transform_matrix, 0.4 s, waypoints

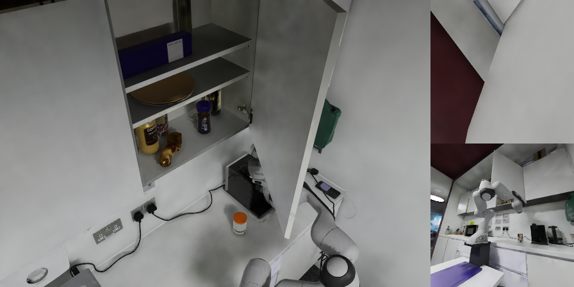R 250 -327 659, 2 18 98, 80 59 -12, 0. Camera -359 496 1584, 58 -49 -64, -65 -76 0
matrix: 0.600 0.800 0.017 0.250 -0.789 0.588 0.178 -0.327 0.133 -0.120 0.984 0.659; gripper: 0.000

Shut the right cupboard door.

matrix: 0.634 0.773 -0.004 0.343 -0.756 0.620 0.209 -0.219 0.164 -0.129 0.978 0.656
